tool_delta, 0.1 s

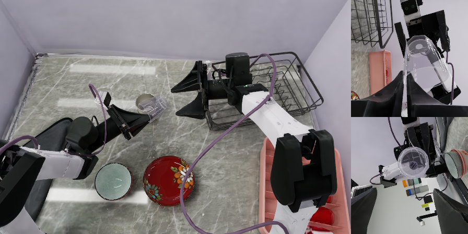R 17 591 390, -99 17 2, 16 96 -22, 87. L -72 639 363, 79 -6 61, -6 -100 -2, 7. Camera 827, 2 87 49, 100 -2 0

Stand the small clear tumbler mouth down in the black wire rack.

R501503500500501501500 L499500499501500500493
